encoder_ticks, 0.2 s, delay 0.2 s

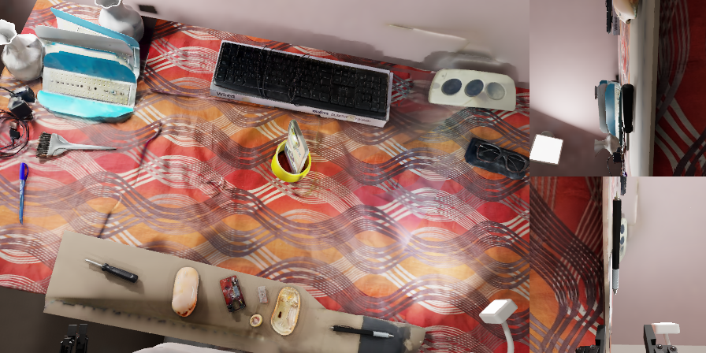R joints -69 0 8 -78 -83 -5 -79, 31 -300 23, 99 -16 0, 0 0 100, 35. L joints 68 12 2 -78 69 0 79, 38 324 30, 98 18 0, 0 -1 -100, 36. Camera 156 18 850, 33 -1 -95, 17 -98 7
1261,2043,2136,1159,1105,1996,1144,35,2819,2189,2068,1166,2829,2050,2951,36

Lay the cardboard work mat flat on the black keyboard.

1294,2050,2125,1185,1121,2007,1151,35,2773,2152,2034,1220,2873,2019,2949,36
